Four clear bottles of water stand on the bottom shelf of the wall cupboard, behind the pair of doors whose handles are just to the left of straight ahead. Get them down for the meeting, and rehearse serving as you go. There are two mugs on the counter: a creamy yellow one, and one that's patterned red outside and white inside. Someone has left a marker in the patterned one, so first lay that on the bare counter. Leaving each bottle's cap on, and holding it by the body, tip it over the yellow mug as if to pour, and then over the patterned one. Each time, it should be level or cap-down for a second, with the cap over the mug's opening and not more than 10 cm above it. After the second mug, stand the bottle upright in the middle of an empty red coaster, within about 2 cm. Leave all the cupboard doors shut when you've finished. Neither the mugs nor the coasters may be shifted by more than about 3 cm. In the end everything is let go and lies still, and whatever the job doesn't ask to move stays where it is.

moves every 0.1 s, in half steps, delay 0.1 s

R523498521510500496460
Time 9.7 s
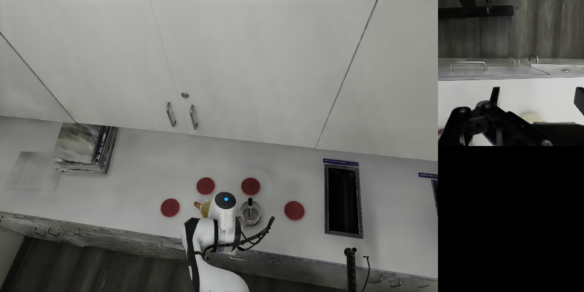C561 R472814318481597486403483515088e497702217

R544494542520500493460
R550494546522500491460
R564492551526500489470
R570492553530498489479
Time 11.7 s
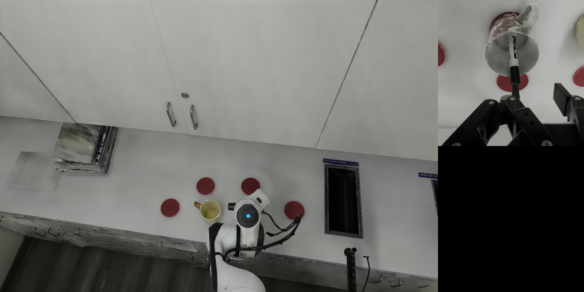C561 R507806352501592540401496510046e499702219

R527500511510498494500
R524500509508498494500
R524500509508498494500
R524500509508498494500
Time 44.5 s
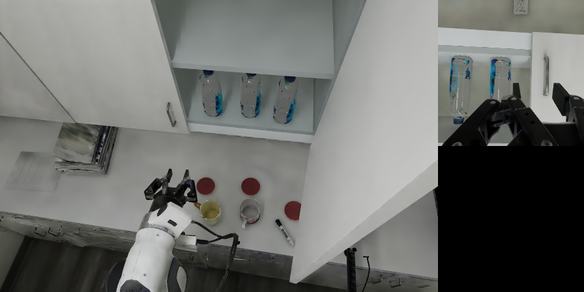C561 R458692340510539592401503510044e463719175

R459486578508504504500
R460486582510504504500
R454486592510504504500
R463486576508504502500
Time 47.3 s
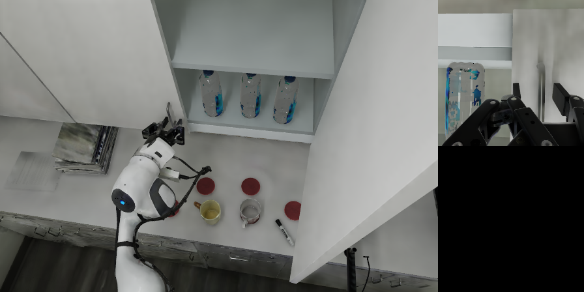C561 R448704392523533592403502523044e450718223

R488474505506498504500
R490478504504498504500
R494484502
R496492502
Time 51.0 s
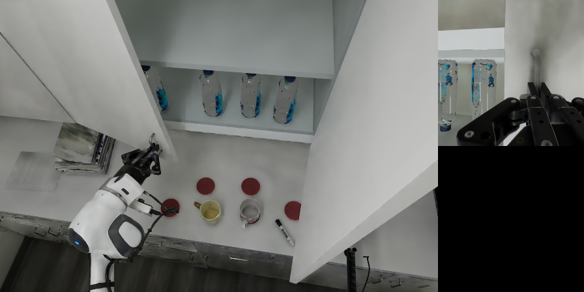C561 R436700364535531588407501537009e440727201

R432504413
R424504407500504502492
R434506423
R426506421
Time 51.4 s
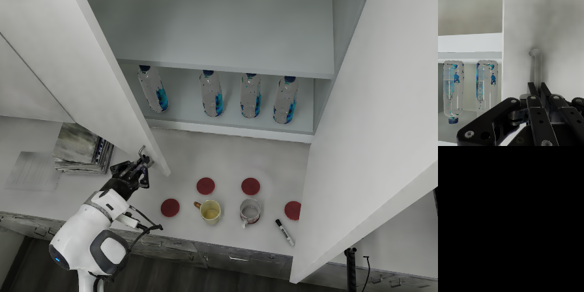C561 R429700354538530587408501540009e438731194

R422506421498500502492
R416506418498502504492
R427506431
R421506431
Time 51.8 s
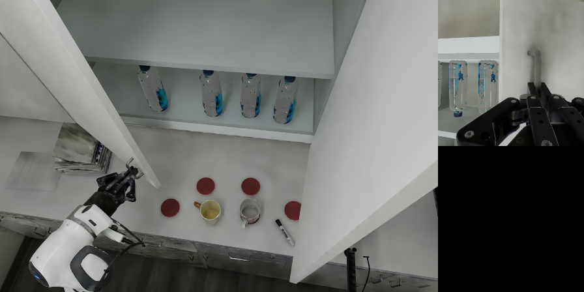C561 R422700344541529587409501542009e436735189

R417506434
R409506430496498504492
R421506441
R415506444
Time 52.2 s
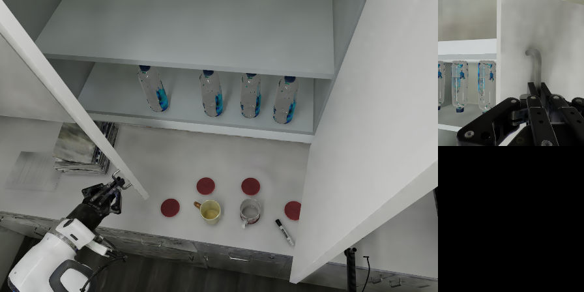C561 R413700336542529586410501544009e435739186

R411506444496498504492
R407506444496498504492
R418506452
R422506459
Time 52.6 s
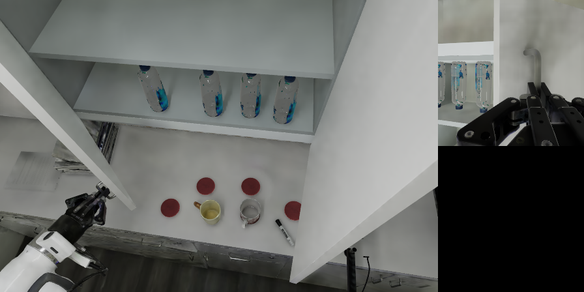C561 R403700329542529586410500544009e434740185

R432506467
R441506475
R449506478
R455506482
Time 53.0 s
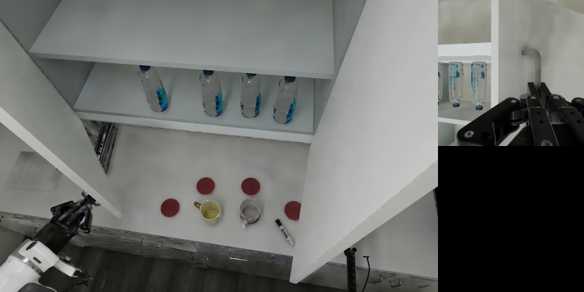C561 R394700324542528586410500544009e433741185

R459506484
R461506486
R463506488494498502492
R463506488494498502492
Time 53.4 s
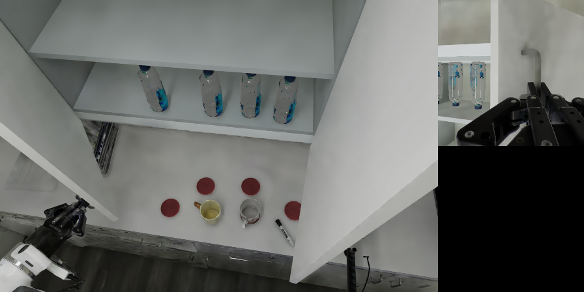C561 R391700322542528586410500544009e432742187

R463506488496496502492
R467506489496496502492
R474506491496496502492
R478506493496496502492
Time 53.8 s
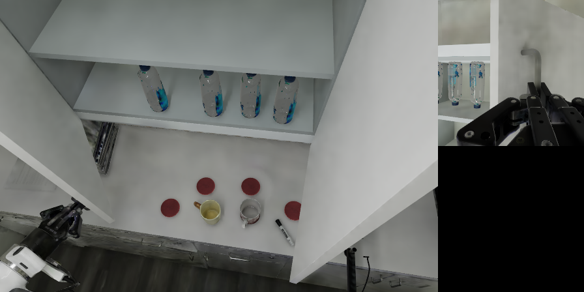C561 R388700321542528586410501544009e432742188

R482506495496498504492
R484506497496498504492
R484506497496498504492
R488506497496496504492
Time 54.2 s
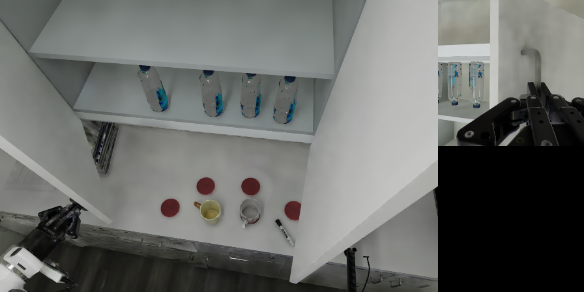C561 R387700321542529586410501544009e431742188

R490506498
R496506500
R500506502
R502506504
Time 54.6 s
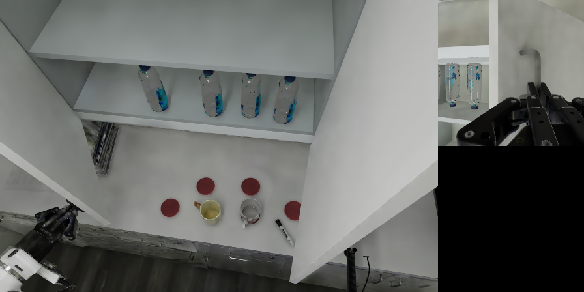C561 R386700320541529586410500543009e431742189

R504506504
R504506504
R504506504
R504506504
R504506504
R504506504
R504506504496500500518
R504506504496500500518
R506506504496500500517
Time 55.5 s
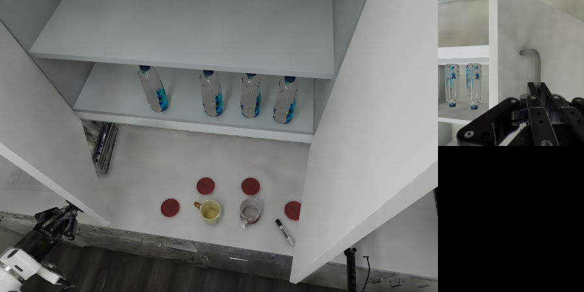C561 R385701320541530586410499543013e431742189

R510496502500502498509
R512490497
R510490494
R508490494
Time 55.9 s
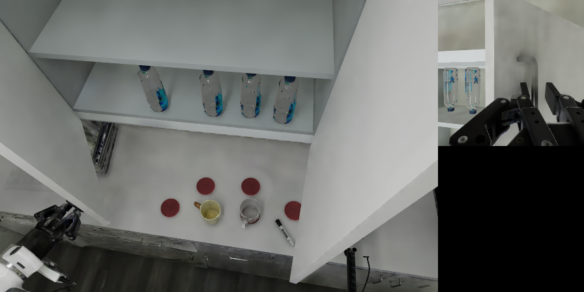C561 R385702321540531586410499543027e431742189

R508490494
R508490494
R506494494
R506496496
R499494482502492496500
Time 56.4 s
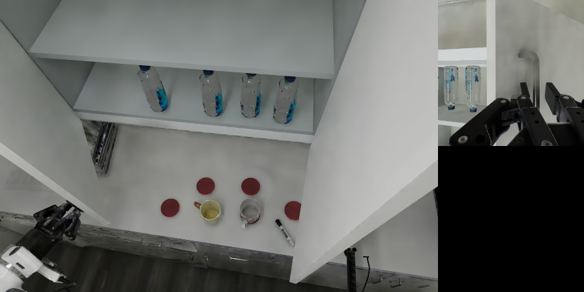C561 R385701321541531586410499543027e431742189

R493492470506482496500
R486488445510468496500
R487488423514460495500
R518488421516454497500
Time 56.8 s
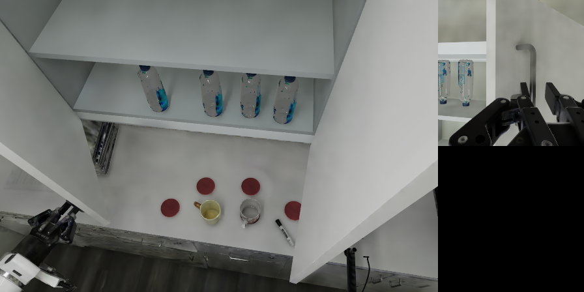C561 R383698317533528590406500534027e434741183

R555490427518454497500
R562498453514466497500
R583502478512472499500
R592500494512474501500
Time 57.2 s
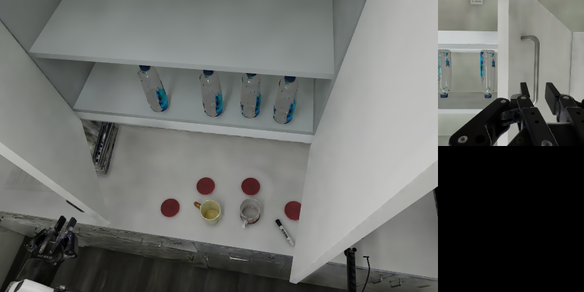C561 R386694306512522597401501513027e446740166

R600494502512470501500
R607496509510470504500
R603500513506468506500
R597502520502466506500
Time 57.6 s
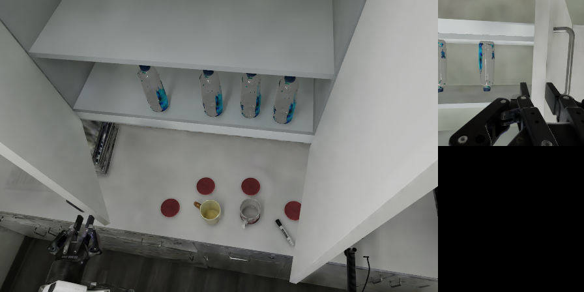C561 R400692307501517599400502500027e456738158

R567506515500472506500
R557506525498474508500
R554502536500474508500
R562496547500474508500
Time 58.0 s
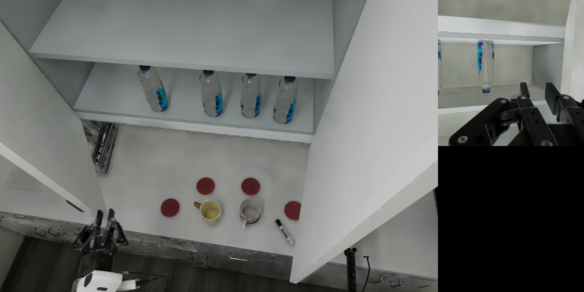C561 R412692311489517598401501488027e469730156

R550498538500478508500
R542498548498478508540
R537498556498478508540
R541494566498478508540
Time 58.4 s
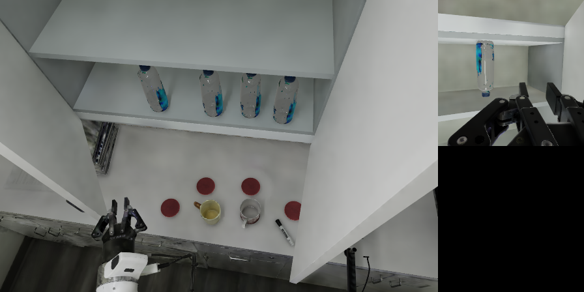C561 R420692319480518596402500479033e478722161

R530492553500484508540
R527492559500484508540
R523488565500486508533
R525480573498486508525
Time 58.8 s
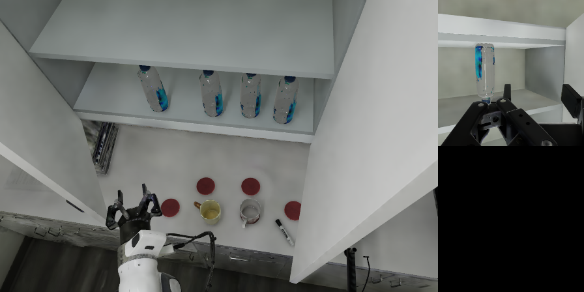C561 R426693329473520594404499472068e487714170

R519476559500488508516
R517472565500490508507
R513472573500490506500
R516470583498492506500
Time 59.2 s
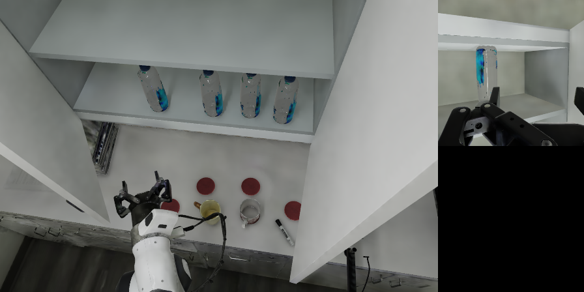C561 R430694339468523592405498468088e492708180

R513470565500492506500
R511470572498494506500
R509468576498496506500
R512466586496496506500
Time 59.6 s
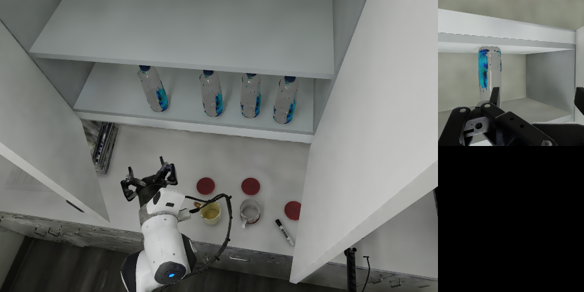C561 R432693350466525591406498465088e495704191

R509470568498498506500
R509470572496498504500
R507470576496500502500
R508468586494500502500
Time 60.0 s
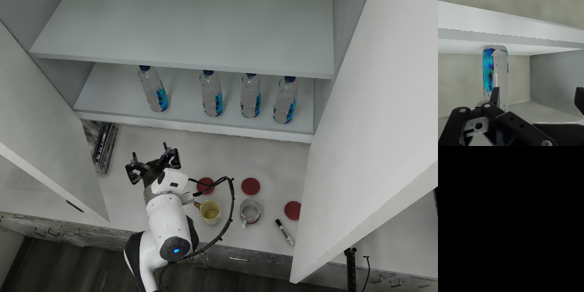C561 R434693362465527590406498465088e495702202

R509468568
R513468577498504500500
R516468583498508500500
R518468587496510498500
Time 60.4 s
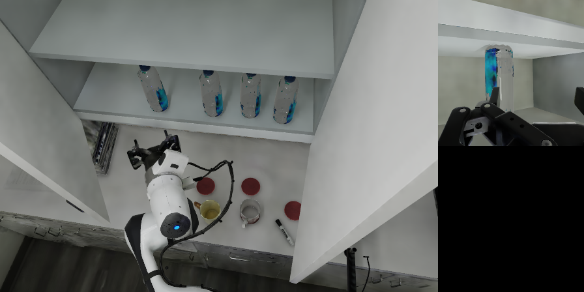C561 R433693373466531589407498464088e493702212

R515468573496508502500
R511468566498510504500
R509468558500510506500
R508468550500512506500
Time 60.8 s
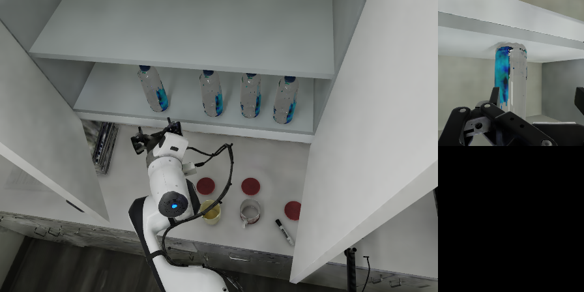C561 R435693384469534589406501467088e492703223

R508470542500510506500
R510470534500510506500
R509470526500508508500
R509470522500508508500
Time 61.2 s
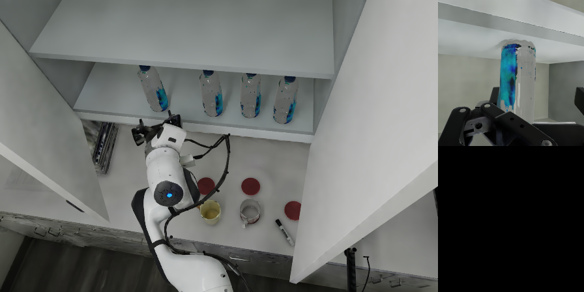C561 R435693390473534590405503470088e492704230

R509470518500508508500
R511470518500508506500
R511470516500508506500
R509472512500508508500
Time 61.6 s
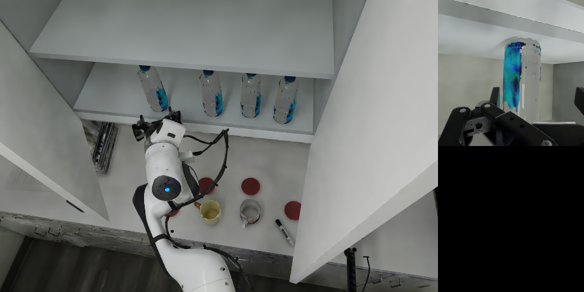C561 R435693394475535590404503472088e492705233

R508472504500506508500
R506472500500504508500
R508472496500504508500
R508472494500504508500
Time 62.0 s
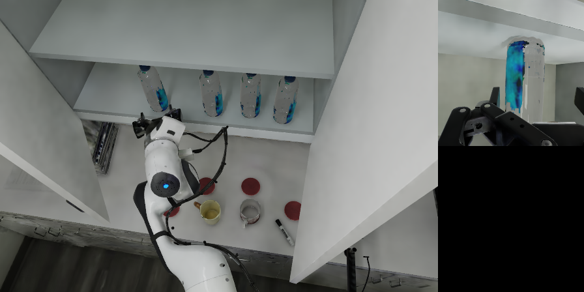C561 R435693396476535590404503473088e492706235

R508472492500504508500
R506478492500504506500
R506486494
R504494494
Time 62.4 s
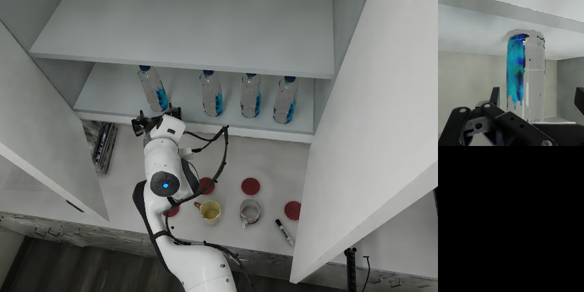C561 R436690395476534591403501474088e492706235

R504498496
R504500496
R504502496
R502502496
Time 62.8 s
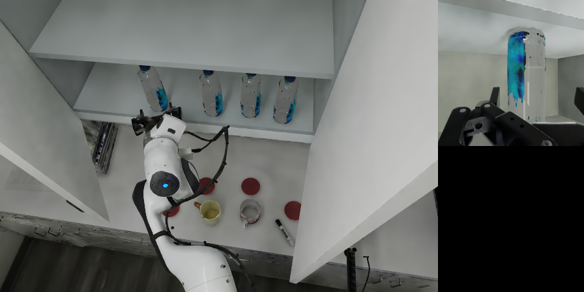C561 R436689395476534591403500475088e492706235

R502502496
R500504496
R500504498
R500504498
R500504498
R500504498
R500504498
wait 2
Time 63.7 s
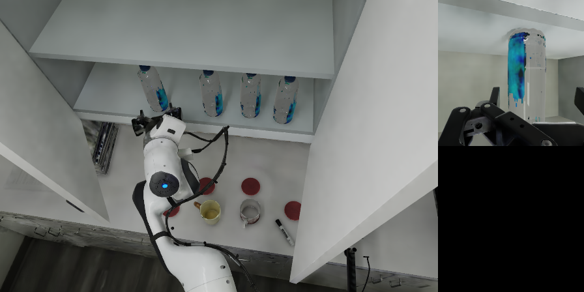C561 R436690395476535591403500475088e492706235

hold
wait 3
R495498526
R490498550
R482498579
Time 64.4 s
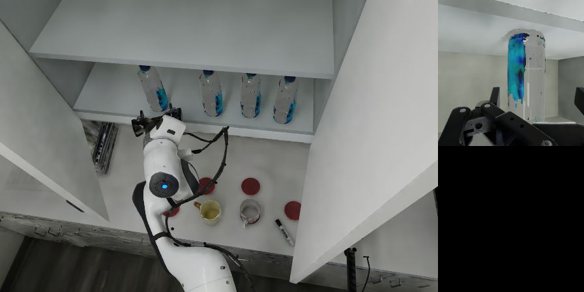C561 R436690395477535591403501475088e492706236

R476496599
R470494597
R466492594
R468490582
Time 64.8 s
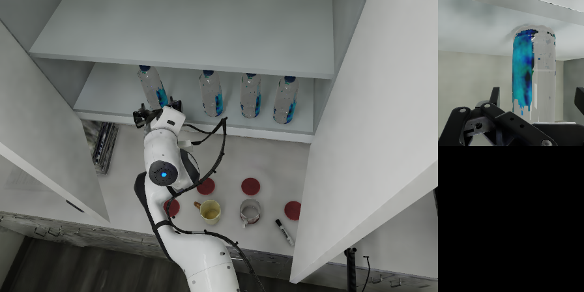C561 R436691404478535591403501476088e491709244

R471488571
R475488561
R478490551
R480492545
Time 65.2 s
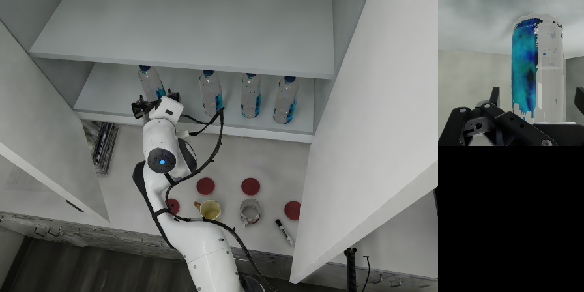C561 R433691411477535591403500475088e489714253

R482494541
R482494539
R482496537
R482498537
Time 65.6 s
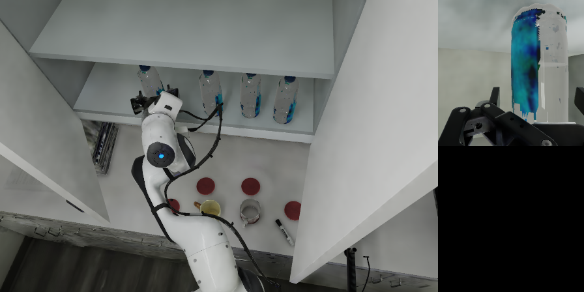C561 R432690415477535591403499476088e488718258

R483498533
R485500527
R487500523
R489500517
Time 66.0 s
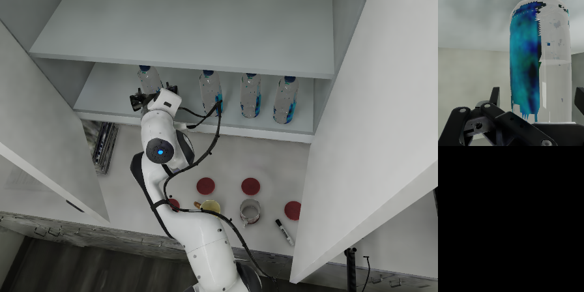C561 R431690417477535591403498476088e486720262

R491500514
R491502514
R493498512
R494494508
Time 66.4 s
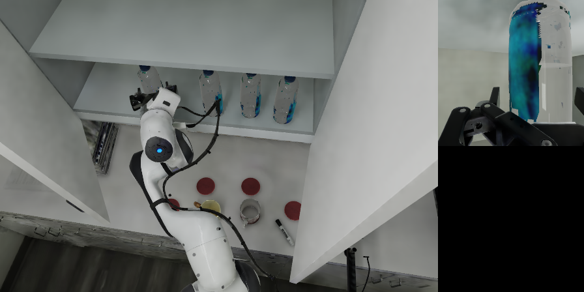C561 R430691418477535591403500475088e485722263

R500488504
R504488500
R504492498
R502496496
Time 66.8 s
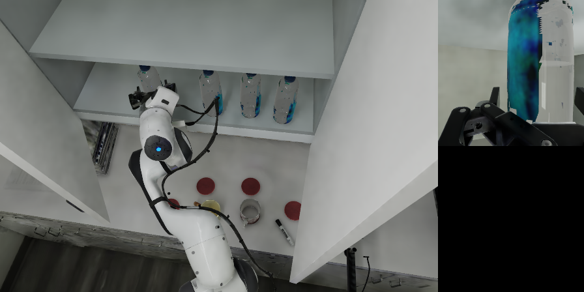C561 R430690420477534591403501475088e484724265

hold
R500504498
R500504498
R500504498
R500504498
R500504498
R500504498
R500504498
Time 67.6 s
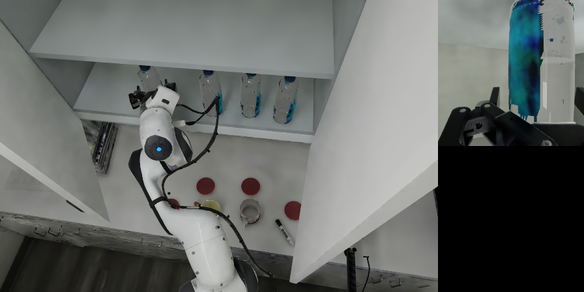C561 R430689419477534591403501475088e484724265

R500504498
hold
hold
hold
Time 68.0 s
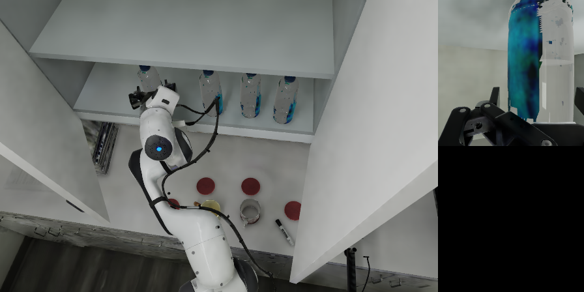C561 R430690420476535591403500475088e484724265

R502498498
R502498496
R502498496500500502460
R502498498500500502460
R502498498502500500460
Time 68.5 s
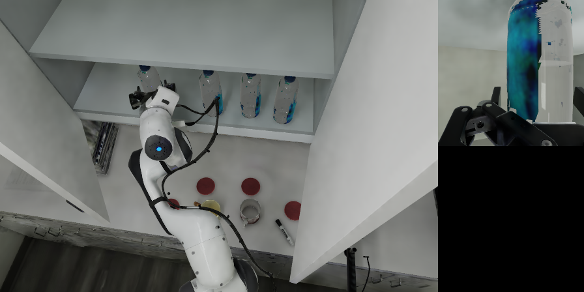C561 R430690419476535591403500475081e484724265

R504498500502500500460
R502498500502500500460
R502498502502500500460
R502500502500500500460
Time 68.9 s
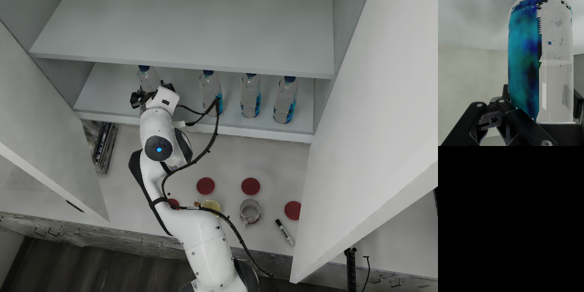C561 R430690419476534591403500474066e485723264

R502500502500500500460
hold
hold
hold
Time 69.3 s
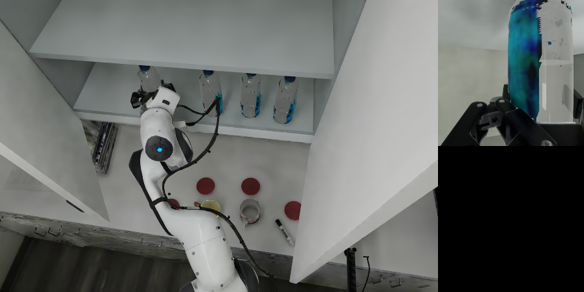C561 R430690419476534591403500475065e485722264

hold
R497484482500504502490
R496468464502506502490
R491466436500508500490
R486468413498510500490
R483476399498512498490
R491496390492514492490
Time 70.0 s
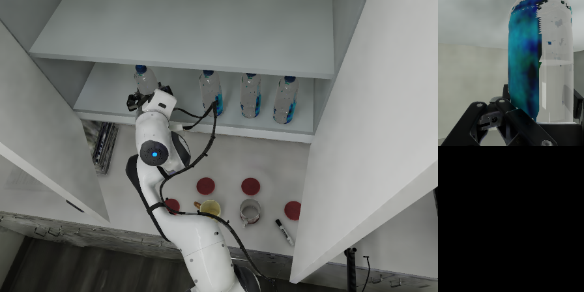C561 R428687413477535591403500476065e486718258

R503514388487516489490
R513526387483516485490
R516520413487514489490
R523534423485514485490
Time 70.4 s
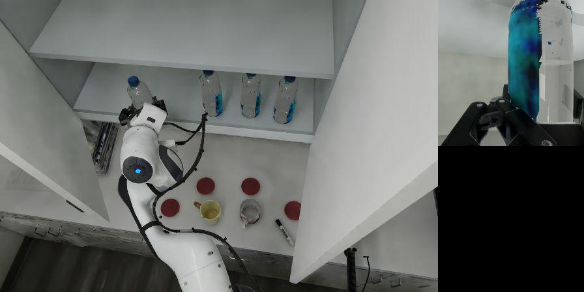C561 R427689399483541589402504479065e487710245

R527548433483516483490
R531564435479518479490
R531568439479516477490
R531568441479516477490
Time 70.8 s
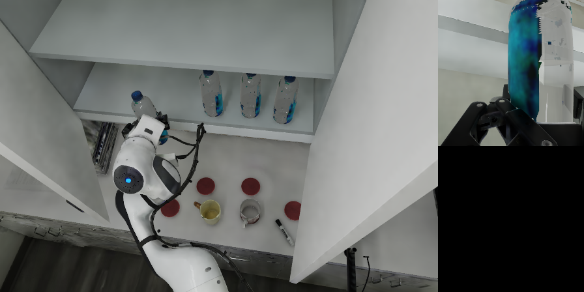C561 R431698390492552585402511484065e488707237

R534566444481516477490
R524540459487512483490
R524540463489512482490
R526542463487512481490
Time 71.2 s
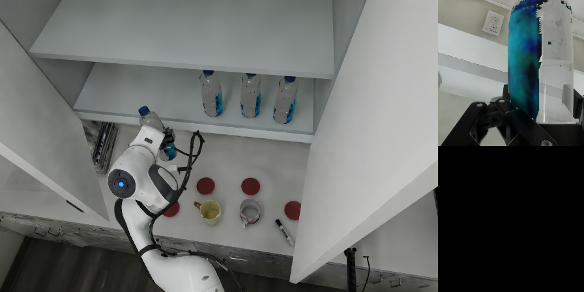C561 R436710383503563578403520487065e489705232

R530554461485512477490
R519536469489510482490
R521536469489510482490
R523538467487510481490
